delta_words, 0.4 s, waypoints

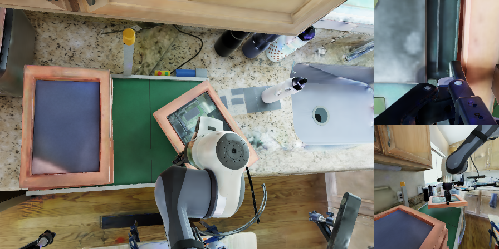R 191 778 18, -2 100 1, -82 -1 -57, 25. Camera 934, 24 96 13, 97 -24 0

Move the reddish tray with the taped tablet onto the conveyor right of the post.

R left 54 down 3 away 38 tipnear 1 cw 15 tipright 1 close 25
